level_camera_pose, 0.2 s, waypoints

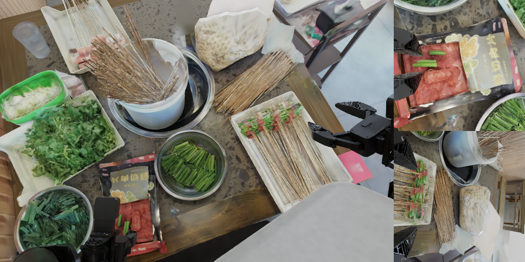R 319 641 318, -45 58 68, 84 1 54, 92. L -204 816 32, -2 95 31, 100 4 -6, 26. Camera 875, 0 92 38, 100 0 0
R580660329455558568584501554092 L449704258498595531600504494026

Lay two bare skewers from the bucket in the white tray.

L448696255497595531600505493026
